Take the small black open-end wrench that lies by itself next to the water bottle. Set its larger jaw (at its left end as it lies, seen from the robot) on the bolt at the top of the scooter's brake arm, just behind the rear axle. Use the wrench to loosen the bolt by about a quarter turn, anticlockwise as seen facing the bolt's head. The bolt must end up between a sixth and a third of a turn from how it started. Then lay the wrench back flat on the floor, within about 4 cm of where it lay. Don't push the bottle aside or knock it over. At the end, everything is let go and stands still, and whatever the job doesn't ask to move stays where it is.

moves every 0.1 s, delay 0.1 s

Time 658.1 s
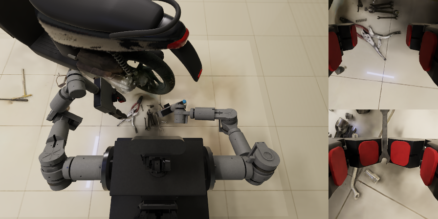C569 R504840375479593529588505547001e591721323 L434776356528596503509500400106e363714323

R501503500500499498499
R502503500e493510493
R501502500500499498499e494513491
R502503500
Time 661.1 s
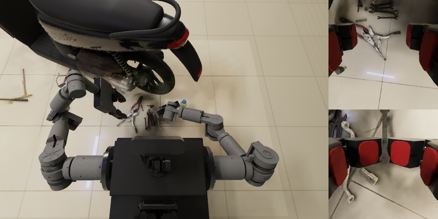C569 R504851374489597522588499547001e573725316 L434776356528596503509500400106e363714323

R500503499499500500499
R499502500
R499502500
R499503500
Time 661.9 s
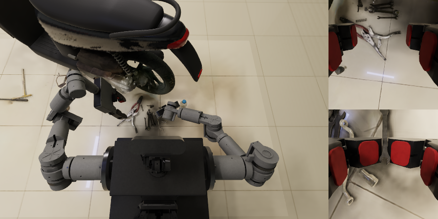C569 R503853374489597521588500547001e571725315 L434776356528596503509500400106e363714323

hold
hold
hold
R500500500500500500530
R500500500500500500530
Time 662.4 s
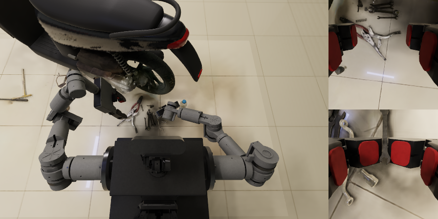C569 R503854374489597521588500547002e571725315 L434776356528596503509500400106e363714323

R500501500500500500528
hold
hold
R500500500500500500513
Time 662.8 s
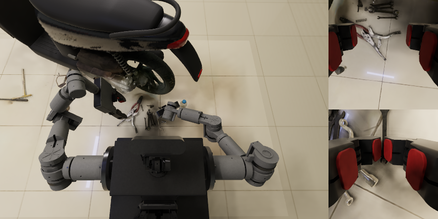C569 R503854374489597521588500547024e571725315 L434776356528596503509500400106e363714323

R500500500500500500509
hold
R500500500500500500513
hold
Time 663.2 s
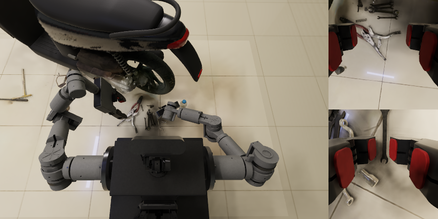C569 R503854374489597521588500547035e571725315 L434776356528596503509500400106e363714323

hold
R500500500500500500516
hold
hold
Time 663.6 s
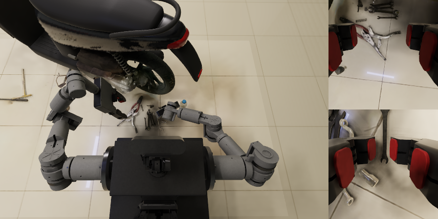C569 R503854374489597521588500547025e571725315 L434776356528596503509500400106e363714323

R500500500500500500515
hold
hold
R500500500500500500515
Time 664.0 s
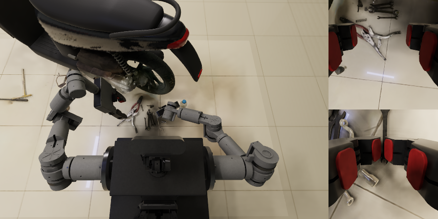C569 R503854374489597521588500547025e571725315 L434776356528596503509500400106e363714323

hold
hold
R500500500500500500515
hold
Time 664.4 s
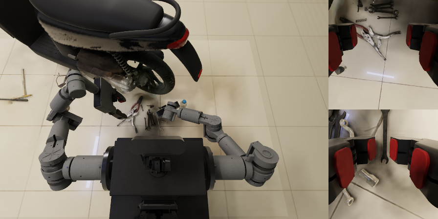C569 R503854374489597521588500547035e571725315 L434776356528596503509500400106e363714323

hold
R500500500500500500515
hold
hold
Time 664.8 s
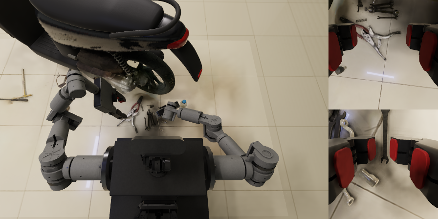C569 R503854374489597521588500547026e571725315 L434776356528596503509500400106e363714323

R500500500500500500515
hold
hold
R500500500500500500515
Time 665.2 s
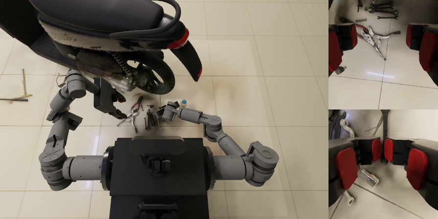C569 R503854374489597521588500547026e571725315 L434776356528596503509500400106e363714323

hold
hold
R500500500500500500515
hold
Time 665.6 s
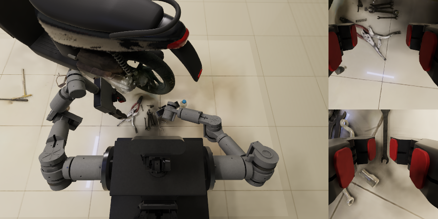C569 R503854374489597521588500547036e571725315 L434776356528596503509500400106e363714323

hold
R500500500500500500515
hold
hold
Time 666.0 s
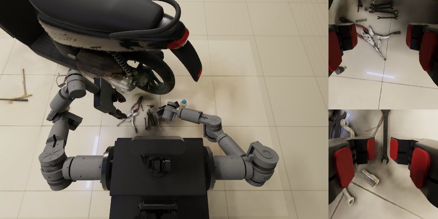C569 R503854374489597521588500547026e571725315 L434776356528596503509500400106e363714323

R500500500500500500515
hold
hold
R500500500500500500515
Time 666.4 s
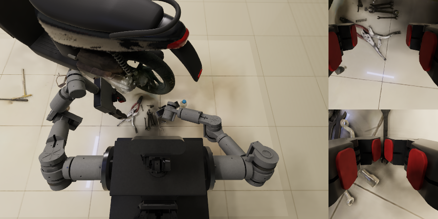C569 R503854374489597521588500547025e571725315 L434776356528596503509500400106e363714323

R500500500500500500525
R500500500500500500523
R500500500500500500506
R500500500500500500507
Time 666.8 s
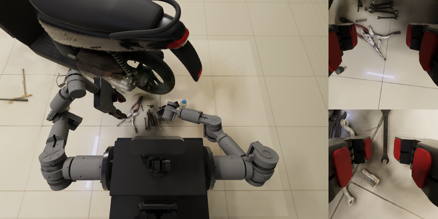C569 R503854374488597521588500547057e571725315 L434776356528596503509500400106e363714323

hold
R500500500500500500508
R500500500500500500506
hold
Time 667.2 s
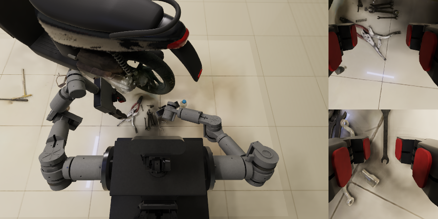C569 R503854374488597521588500547050e571725315 L434776356528596503509500400106e363714323

R500500500500500500514
hold
hold
R500500500500500500517
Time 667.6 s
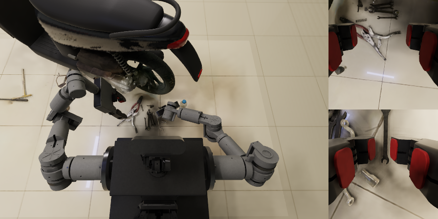C569 R503854374488597521588500548050e571725315 L434776356528596503509500400106e363714323

hold
R500500500500500500508
R500500500500500500508
hold
